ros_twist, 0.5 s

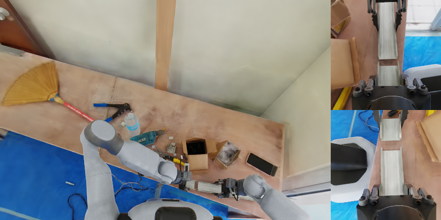R 206 -263 20, 6 42 -90, 99 -14 0, 50. L 225 -125 42, -6 -47 -88, -99 12 0, 50. Camera 64 30 1242, 46 0 -89, 3 -100 2

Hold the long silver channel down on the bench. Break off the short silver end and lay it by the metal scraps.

right_twist: {linear: {x: 0.001, y: 0.000, z: 0.000}, angular: {x: 0.00, y: 0.00, z: 0.00}}
right_gripper: {position: 0.008}
left_twist: {linear: {x: 0.003, y: 0.031, z: 0.051}, angular: {x: 0.00, y: 0.00, z: 0.00}}
left_gripper: {position: 0.008}
